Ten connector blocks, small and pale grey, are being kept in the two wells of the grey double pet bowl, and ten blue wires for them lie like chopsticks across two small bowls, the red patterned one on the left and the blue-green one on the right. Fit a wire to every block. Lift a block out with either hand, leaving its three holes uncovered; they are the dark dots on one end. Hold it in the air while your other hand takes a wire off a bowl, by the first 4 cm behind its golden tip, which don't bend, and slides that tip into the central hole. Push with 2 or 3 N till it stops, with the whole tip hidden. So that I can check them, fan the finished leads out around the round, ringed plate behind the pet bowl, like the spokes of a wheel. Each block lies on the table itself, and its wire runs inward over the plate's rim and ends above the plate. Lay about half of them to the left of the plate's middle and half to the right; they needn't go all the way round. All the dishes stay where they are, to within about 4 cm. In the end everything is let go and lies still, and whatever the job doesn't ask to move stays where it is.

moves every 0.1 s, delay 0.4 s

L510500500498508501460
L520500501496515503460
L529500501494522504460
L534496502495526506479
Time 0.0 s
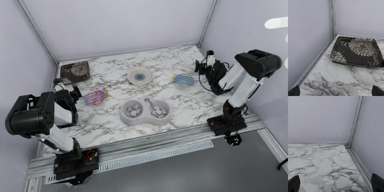C553 R598658441498505600599488503095 L393663388451517585587500550095

L536496502494528506485
L537500502493529506495
L538502501492529506500
L539502501492529506500
R489501491497493498460 L540501501492530506500
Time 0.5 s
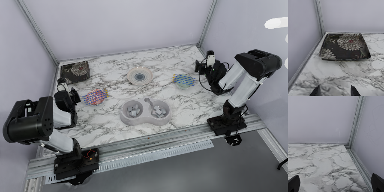C553 R598658441498505600599488503095 L401663388469521593595505531036

R478501482495485495460 L539498502494530506500
R469501473493478493460 L539494504495530506500
R464499470492475492479 L540490505496531506500
R462505469490473490485 L540488505496531506500
R461514468487473488500 L541488504497531506500
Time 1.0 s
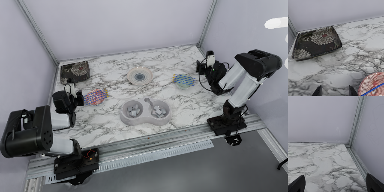C553 R597659439495508600599487506056 L414666386498531595599511498035

R462520467485472487500 L541490502496531506500
R462524465484472486500 L541492501496531506500
R462521465485472486500 L542493500495532505500
R461515466486472487500 L541495499495532505500
R461508468488472489500 L541498498494531504500
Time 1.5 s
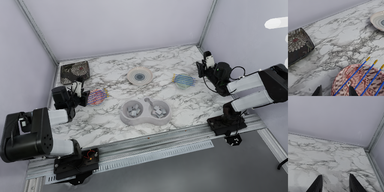C553 R584655428466513593592482536035 L425665387526539589593515466035

R462503468489473490500 L541498496493531504500
R463503467490473490500 L541497495493531504500
R464501465490472490500 L541496495494531504500
R465500466491472491500 L540497493494531503500
R465498466491472491500 L540498492493531503500
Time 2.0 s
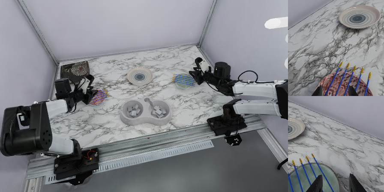C553 R572660416442533575573479565035 L438665387551547572575516436035

R465499465491472491500 L539498491492531502500
R465499464491472492500 L538497490492531502500
R466498464491473492500 L538496489492530502500
R466498464492473492500 L538496487492530502500
R475495474495480495500 L528495487494522500500
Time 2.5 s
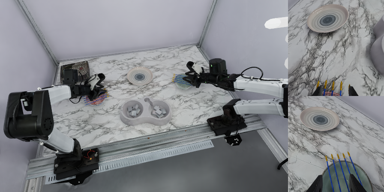C553 R560661405427548548546483587035 L450665388568556548549514414035

R478495476495481496500 L525495486494521499500
R481495478495483497500 L522495486493519499500
R479493478495482497500 L524493490493519498500
R483491483497486499500 L521492491495515497500
R486492485497487499500 L518492488495513497500
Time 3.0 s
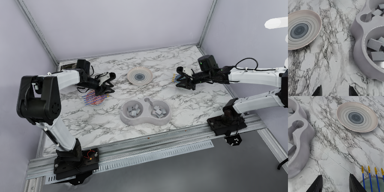C553 R550663394423560522520490597035 L461666387574563522521510403035

R488492487498489499500 L515491489495511497500
R486492487497489499500 L515490493496511497500
R486491487498489500500 L515491494496510497500
R488491488498490500500 L514492493496509497500
R489492489498491501500 L513491493495508497500
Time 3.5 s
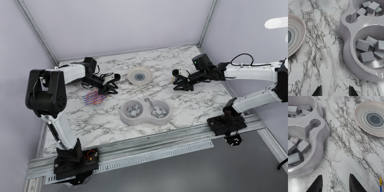C553 R545664389424564507505495600035 L466666386575566507505506400035

R489492489498491500500 L513491494496508497500
R489491491498492501500 L512491494496507497500
R491491493499493501500 L510492494496506496500
R493490495499495502500 L507492494496504496500
R494491495500496502500 L506491495497503496500
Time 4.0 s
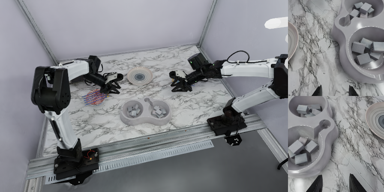C553 R542664386425566499497498600035 L469666386574567499496504400035

R494490496500496502500 L506491495498502496500
R494490497500496502500 L506490496498502496500
R495491498500497502500 L506491497498502496500
R497495498 L505493498499501497500
R500500498 L503497498
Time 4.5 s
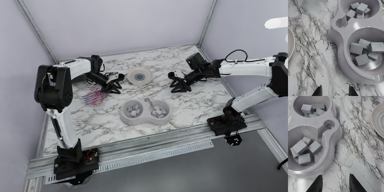C553 R541664384426567496494499600035 L470666385574567496492502400035

L501500498
hold
L500502499
hold
L500502499
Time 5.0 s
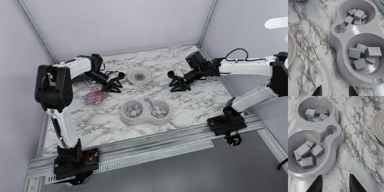C553 R540661384425566494491499600035 L471664385576565494491502400035

L499502499
L499502499
L499502498
L499502499
L499502498
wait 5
L513502495503504505500
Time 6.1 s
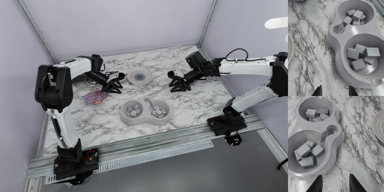C553 R540661384425566494491499600035 L471664384576564493491501400035

L526505489505508509500
L524505490505508509500
L528505490507509511511
L526504492510508513511
L521503497510506512507
R507502514500504496500 L526502495511508513500
R514503527500508493500 L529500496512509514500
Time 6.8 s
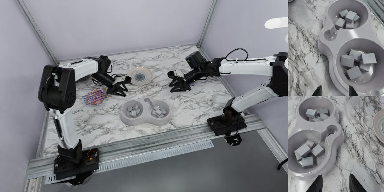C553 R540661384425566494491499600035 L481666378571569486480500402038

R516502531500509491500 L525498500513507512500
R519499539502511489500 L528497502513507512500
R521499539502511488500 L527500502512507512500
R523501541502511486500 L528500503512507513500
R526503542502512485476 L529504501511508514500
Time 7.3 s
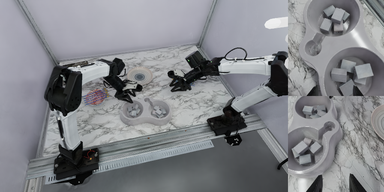C553 R542663389427569497496501600035 L491670371558580483467503406046

R527504542501512484476 L528508496509508515500
R528503540501512484484 L525509496509507515500
R528503541501512484500 L525508496509507515500
R528504538501511484500 L524507498509507514500
R526503534501510485500 L521506500508506513500
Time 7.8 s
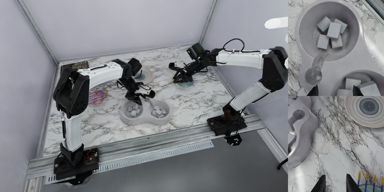C553 R549663403437578507510500599012 L503670367545588485454509412046

R523503528501509487500 L515505501507505512500
R519505521500507489500 L511505501507503511500
R515506516500505490500 L510503502506503510500
R513507513500504492500 L509502502506503509500
R511506511500504493500 L509502503505503508500
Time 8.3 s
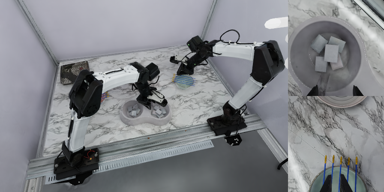C553 R557665418451586514524497597012 L514673363532594488443509419046

R510504510500504494500 L506502503505502507500
R509503510500503495500 L505502504505501506500
R508502510500503495500 L505502504505501506500
R509502510500504495500 L507501504505502506500
R508501509500503495500 L506501505504502505500
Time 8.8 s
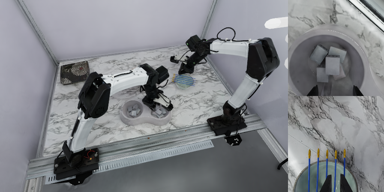C553 R560668421459590515528497596012 L519674361524597490438507422046

R507499507501503496500 L503501506504501504500
R506497505501502497500 L499501506503500503500
R505496504501502498500 L498500507503500502500
R505496504 L499499507503500502500
R505496504 L499499507503500502500
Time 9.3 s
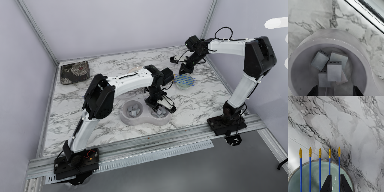C553 R561670423462591515529497596012 L521675360520598491435506424046

R504496503 L499499507503500502500
R503497502 L500500505
R501498501 L499501503
hold
hold
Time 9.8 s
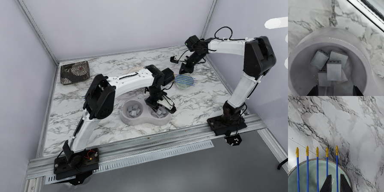C553 R562670424463592516530496595012 L521675361518598493435507424046

hold
hold
hold
hold
R500506501499498499500 L502506499499500500494
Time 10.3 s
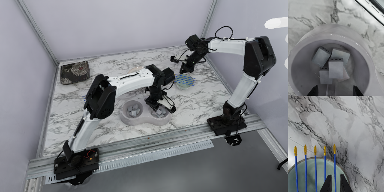C553 R562670424464592516531495595012 L521675361517598495435507424046

R500513501497497498500 L503513497498500501494
R500513501497497498500 L503519498497500502495
R500512500497497498500 L503521498497500503500
R499507498499497499500 L504514498
R499503498 L505506499
R499503499 L504499498
R499503499 L504497499
R499503499 L503498498
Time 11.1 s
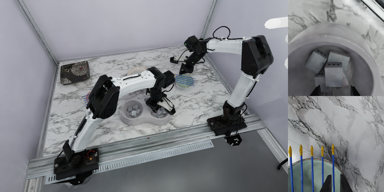C553 R562672425466593514530497595012 L520681361512599491435502424039

R499503499 L503498498
R499503499 L503498498
R499503499 L503499499
R499502499 L502503499
R499502499 L501507500499499500500
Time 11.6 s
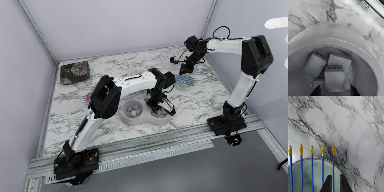C553 R562672425466593514528496596012 L521681361513599491435502424039

L501511500498499501500
L500514500498499502500
L500514500498499502500
R500501498 L500510500
R500501498 L501504500
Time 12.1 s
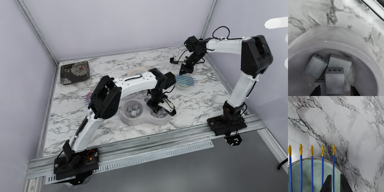C553 R562673425466593514528496596012 L521682361513599492435502424039

R500501498 L501502501
R500501498 L502502501
R500501498 L502502501
R500501498 L502502501499499500471
R501501499 L501502500499499500471
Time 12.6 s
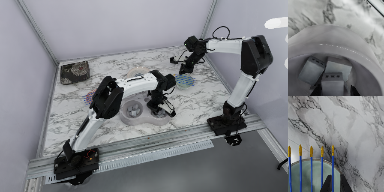C553 R562672425465593514528496596012 L521685361511599490435500424039

L500502500499500500481
L498502498499500500488
L498502498499500500488
L498502498499500500488
L498502498
L498502499
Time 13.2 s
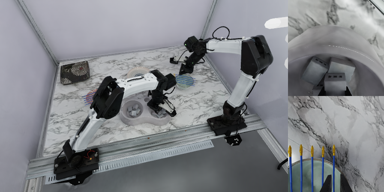C553 R562673425465593514528496596012 L522685361512599490435500424023

L497491499501500499490
L497480500502500497490
L498480500503500497490
L498472500503500496490
L499466501505500495490
L500462502505500494490
